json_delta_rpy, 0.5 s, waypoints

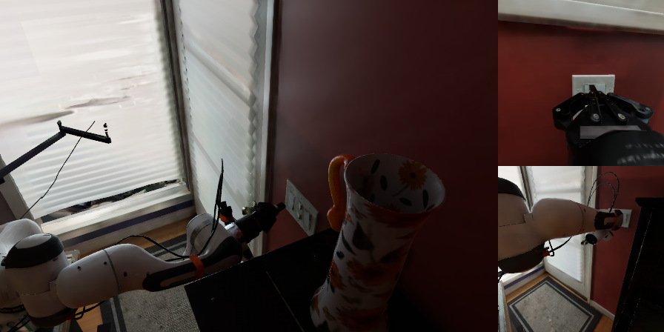R 858 -50 408, 92 37 12, -12 -2 99, 1. Camera 551 -798 1178, 20 77 -60, 97 -25 1

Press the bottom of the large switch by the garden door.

{"arm": {"position": {"x": 20.8, "y": -0.1, "z": -6.1}, "rotation": {"roll": 1.2, "pitch": 0.6, "yaw": -0.2}}}
